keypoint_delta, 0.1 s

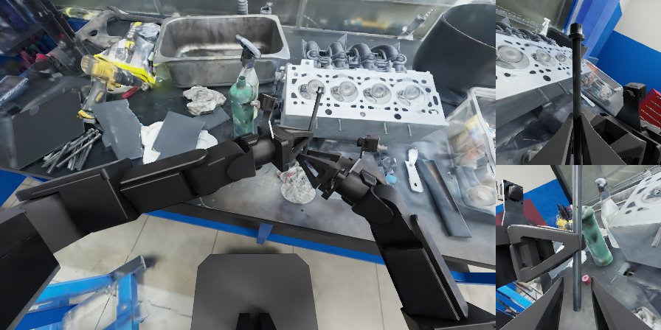R 127 353 225, -74 4 67, 61 46 65, 32. L 123 311 250, 92 6 40, 38 -45 -81, 9. Base. Camera 515, 0 87 50, 100 1 0

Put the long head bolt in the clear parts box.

R497499503502501503496497497 L500500500497504507503496493 B500500500
